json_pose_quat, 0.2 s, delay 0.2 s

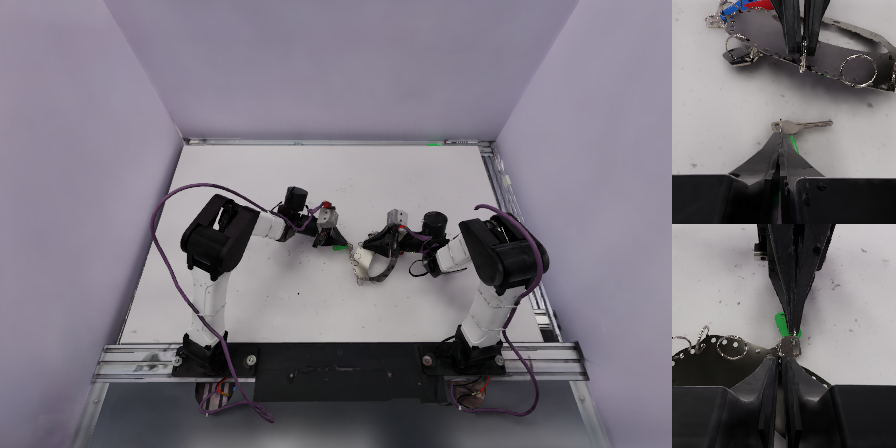R 300 -83 64, 17 98 -12, 99 -17 2, 2. L 325 -17 31, -16 -95 -25, -99 16 1, 2. Camera -110 11 854, 52 -1 -86, -1 -100 0
{"right": {"position": [0.300, -0.083, 0.064], "rotation": [0.421, -0.569, -0.488, -0.510], "gripper": 0.002}, "left": {"position": [0.325, -0.017, 0.031], "rotation": [0.470, 0.514, -0.601, 0.392], "gripper": 0.002}}

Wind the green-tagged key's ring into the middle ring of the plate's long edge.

{"right": {"position": [0.295, -0.093, 0.082], "rotation": [0.444, -0.557, -0.473, -0.518], "gripper": 0.000}, "left": {"position": [0.318, -0.016, 0.026], "rotation": [0.459, 0.527, -0.605, 0.382], "gripper": 0.000}}
